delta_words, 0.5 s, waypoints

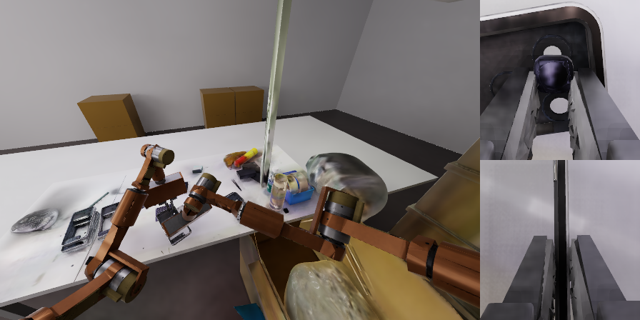R -219 558 370, -35 85 39, 74 0 67, 4. L -298 546 433, 0 100 0, 84 0 54, 8. Base. Camera 648, 0 57 82, 100 0 0

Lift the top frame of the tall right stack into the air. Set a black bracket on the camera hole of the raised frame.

R right 0 tipaway 0 close 4 L down 10 open 15 B500500500
